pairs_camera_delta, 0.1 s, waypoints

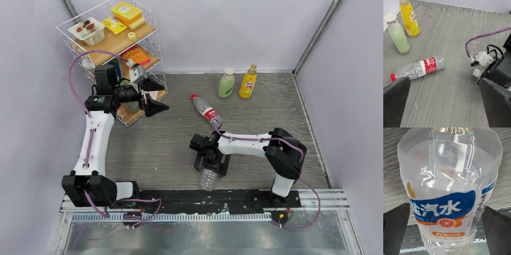R 80 201 948, 4 46 88, 95 27 -18, 87. L -102 -112 751, 96 -16 23, 26 84 -49, 86. Camera 959, -1 -50 -87

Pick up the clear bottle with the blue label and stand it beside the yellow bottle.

R: position x=+1 y=+9 z=+2 rotation rx=-2.7 ry=-0.6 rz=+1.5 grip=+1 | L: position x=-1 y=+0 z=+0 rotation rx=+0.7 ry=+0.1 rz=+0.2 grip=+1
